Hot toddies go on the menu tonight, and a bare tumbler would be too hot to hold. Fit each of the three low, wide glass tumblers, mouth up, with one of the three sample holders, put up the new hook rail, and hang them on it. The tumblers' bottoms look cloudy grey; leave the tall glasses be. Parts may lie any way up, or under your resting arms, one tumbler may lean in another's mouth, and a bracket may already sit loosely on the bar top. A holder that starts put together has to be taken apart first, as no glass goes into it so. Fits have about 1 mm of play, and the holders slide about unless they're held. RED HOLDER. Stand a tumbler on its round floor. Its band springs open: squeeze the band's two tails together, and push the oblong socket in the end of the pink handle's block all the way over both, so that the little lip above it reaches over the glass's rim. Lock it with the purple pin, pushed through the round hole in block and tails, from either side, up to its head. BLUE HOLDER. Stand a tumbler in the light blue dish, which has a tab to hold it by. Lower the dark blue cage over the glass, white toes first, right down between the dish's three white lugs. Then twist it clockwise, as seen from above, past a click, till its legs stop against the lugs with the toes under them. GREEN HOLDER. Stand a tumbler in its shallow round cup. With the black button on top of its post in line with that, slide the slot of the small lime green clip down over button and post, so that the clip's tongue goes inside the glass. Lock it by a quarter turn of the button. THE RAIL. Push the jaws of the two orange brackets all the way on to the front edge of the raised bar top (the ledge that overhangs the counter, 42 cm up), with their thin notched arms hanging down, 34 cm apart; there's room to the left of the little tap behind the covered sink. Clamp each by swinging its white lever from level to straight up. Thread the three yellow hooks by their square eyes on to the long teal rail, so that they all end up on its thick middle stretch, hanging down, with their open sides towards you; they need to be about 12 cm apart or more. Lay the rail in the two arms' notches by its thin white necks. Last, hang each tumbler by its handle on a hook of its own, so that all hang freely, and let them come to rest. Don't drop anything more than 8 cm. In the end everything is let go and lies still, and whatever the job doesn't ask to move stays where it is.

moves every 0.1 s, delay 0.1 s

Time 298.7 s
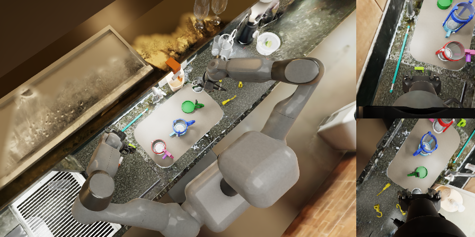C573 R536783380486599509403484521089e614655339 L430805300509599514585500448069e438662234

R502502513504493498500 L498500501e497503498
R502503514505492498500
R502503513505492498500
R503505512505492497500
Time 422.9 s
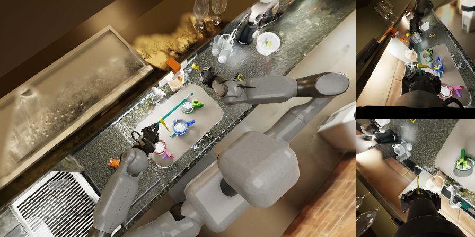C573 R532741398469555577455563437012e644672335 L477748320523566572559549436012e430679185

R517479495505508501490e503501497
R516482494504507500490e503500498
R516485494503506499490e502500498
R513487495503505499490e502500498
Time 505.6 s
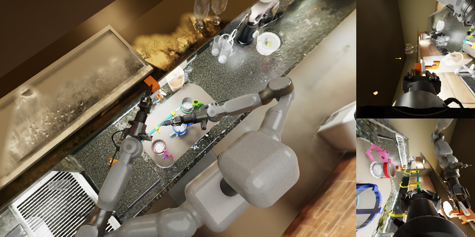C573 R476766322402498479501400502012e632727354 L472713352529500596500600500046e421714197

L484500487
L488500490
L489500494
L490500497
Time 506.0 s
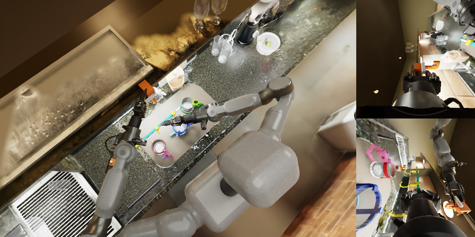C573 R476766322402498479501400502012e632727354 L467713348529500596500600500046e422715190

L490500499
L491500501
L492500502
L494500502
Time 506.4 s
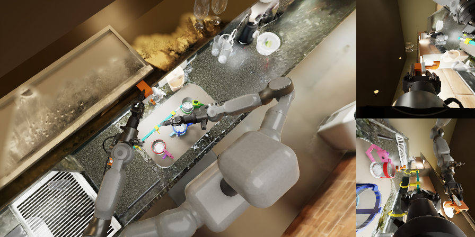C573 R476766322402498479501400502012e632727354 L465713348529500596500600500046e422715189

L494500503
L494500503
L495500502
L495500502
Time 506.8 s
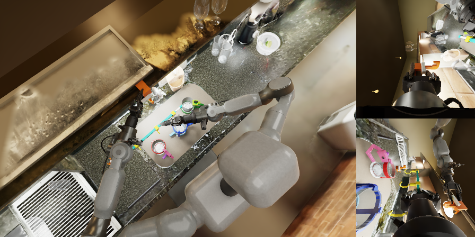C573 R476766322402498479501400502012e632727354 L463713348529500596500600500046e422715190

L495500503
L494500503
L494500502
L494500501
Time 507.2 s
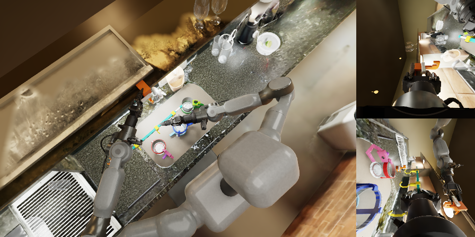C573 R476766322402498479501400502012e632727354 L463713349530500595500600500046e422715190

L494500501
L494500501
L494500501
L494500501
L495500501
L495500501
L494500501
L494500501
L495500501
L495500501
L495500501
L493500502
L491500503
L490500503
L490500502
L490500502
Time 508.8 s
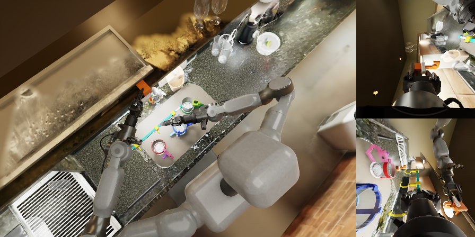C573 R476766322402498479501400502012e632727354 L464713349531500595500600500046e422715191

L490500502
L490500502
L490500502
L490500502
L490500502
L490500502
L490500502
L490500502
L490500502
L490500502
L490500502
L492500502500498500514
L494500501500498500512
L494500501500498500510
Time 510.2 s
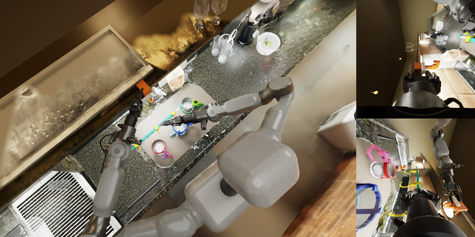C573 R476766322402498479501400502012e632727354 L460713350528500596500600500055e422715190

L505500499
L505500489500495500500
L505501480500491500500
L512501481500495500500
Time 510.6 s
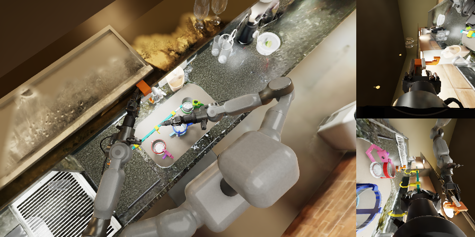C573 R476766322402498479501400502012e632727354 L459712347520500598501600500057e423715188

L514502485500493500500
L511502487500489500500
L517502488500493500500
L515504492500496500500
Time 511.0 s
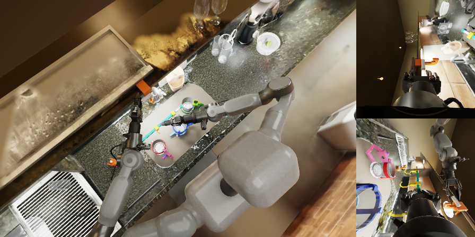C573 R476766322402498479501400502012e632727354 L460712342505499600501600501057e424715185

L511506494500497500500
L511506495500498500500
L510505495500498500500
L510505496500498500500
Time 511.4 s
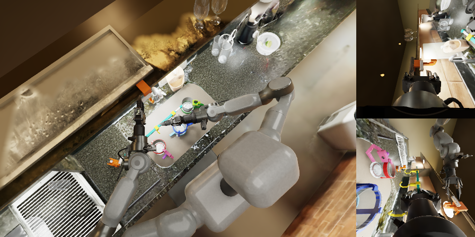C573 R476766322402498479501400502012e632727354 L461714340499499600501600501057e423715186

L510505496500498500500
L510504495500498500500
L509503496
L509501498e500506501
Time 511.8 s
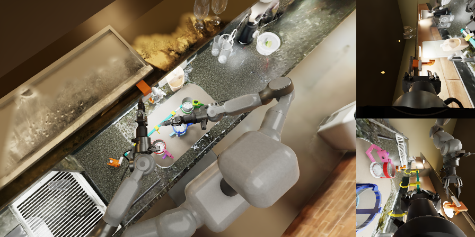C573 R476766322402498479501400502012e632727354 L462716339494499600500600501057e423716187

L507500499e500506500
L507500499
L507500499
L507500499
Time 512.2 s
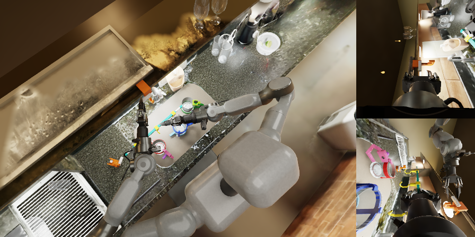C573 R476766322402498479501400502012e632727354 L462716339494499600501600501057e423717187

L505500499
L503500500
hold
hold
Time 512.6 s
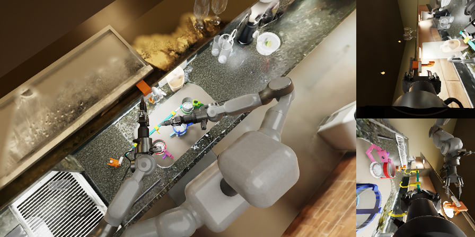C573 R476766322402498479501400502012e632727354 L463716339495499600500600501057e423717187

hold
hold
L500500500500500500460
L500500500500500500460
L500500500500500500460
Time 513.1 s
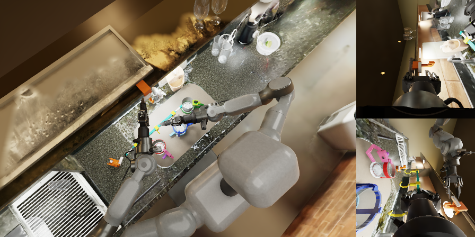C573 R476766322402498479501400502012e632727354 L463716339495499600500600501027e423717187

L500500500500500500474
L500500500500500500487
L500500500500500500487
L500500500500500500487
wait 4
L499498500495500505490
L499497500490500510490
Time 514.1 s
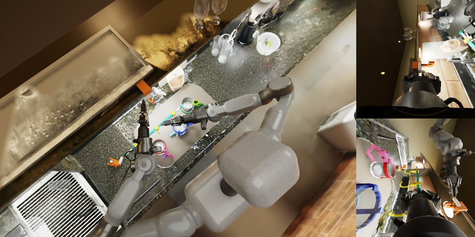C573 R476767322402498479501400502012e632727354 L463716339495502600498600498014e423716188

L498495500488500513490
L497494500488500514490
L497494500488500513490
L498494501488499513490
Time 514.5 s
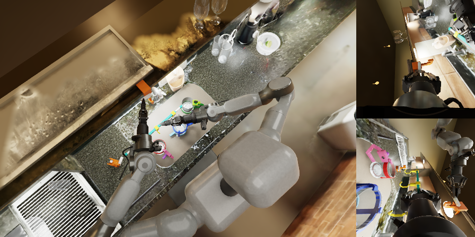C573 R476767322402498479501400502012e632727354 L463714339494518598478596481014e422710192

L498494501488499513490e496488521
L498493502488499513490e496488523
L498493502488499513490
L497494503488499513490
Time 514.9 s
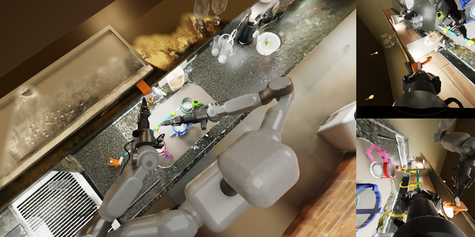C573 R476767322402498479501400502012e632727354 L464712339488534593460584464014e421703200

L497494503488499513490
L498493503488499513490
L498493504488499513490e503478529
L498493504488499513490e505478530
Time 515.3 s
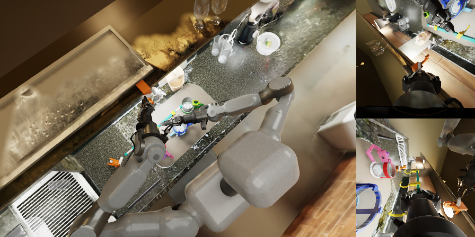C573 R476767322402498479501400502012e632727354 L465711340480547586445567451014e422692212

L498493505488499513490
L498493505489499513490
L499493505489499513490
L499493505489499513490e519459521
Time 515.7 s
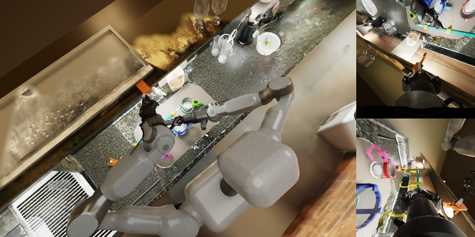C573 R476767322402498479501400502012e632727354 L466709341470557577433545441014e426681223

L499493506489498513490e523456519
L499493506489498514490
L500493507489499514490
L500493507489499513490e529464519
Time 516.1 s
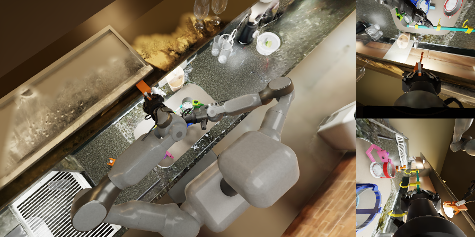C573 R476767322402498479501400502012e632727354 L467709343458563566427519435014e435666232

L500494507489499513490e533462516
L500494507489499514490
L500494507490499513490
L500495507492499510490e530475512
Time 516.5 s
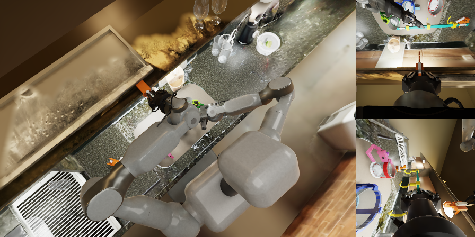C573 R476767322402498479501400502012e632727354 L469709344446564554426493433014e446655240

L499494506494499508490e530474506
L500495507495500509490
L502495508494500509490
L503496509494500509490e533481510
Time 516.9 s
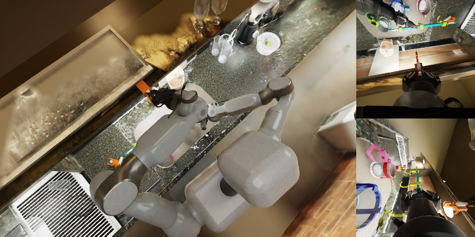C573 R476767322402498479501400502012e632727354 L469709344437563546429476434017e457647244

L503496509497501505490e529480501
L503495509
L503496508
L501496507
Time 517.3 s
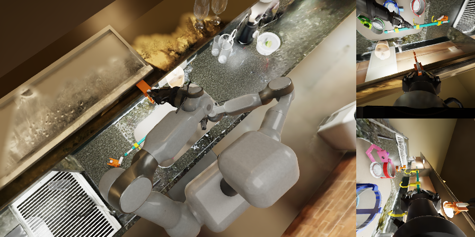C573 R476767322402498479501400502012e632727354 L469709345434561543430470435017e464643245

L501496506
L500496505
L500496505
L500497505
L500497505
L500496505
L500496505
L500496505
L500497505
L500497505
R505500504 L499499501504500497518
R509500508 L498501497506500495518
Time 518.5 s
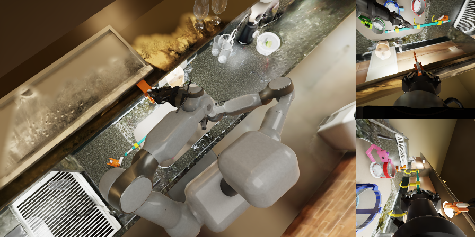C573 R477766323402498478501400502012e633727353 L469708345435561545429472435018e464642244

R511500512 L497504493506500494515e499491476
R511501513 L498504494503501496500e511485480
R511501512 L497498496
R511501512 L498498499
